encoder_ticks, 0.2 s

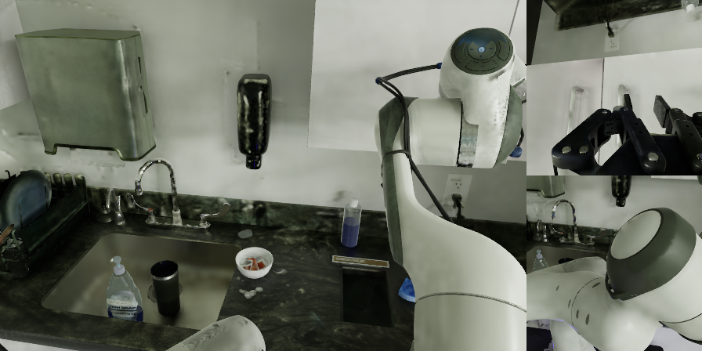R joints 44 -71 -52 -107 -65 119 7, 391 -481 570, 78 -31 -54, 38 93 1, 34. Camera -404 -139 835, 89 7 -45, 7 -100 0
2549,1235,1460,832,1313,3404,2130,34

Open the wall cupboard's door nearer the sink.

2588,1258,1460,918,1312,3401,2106,34
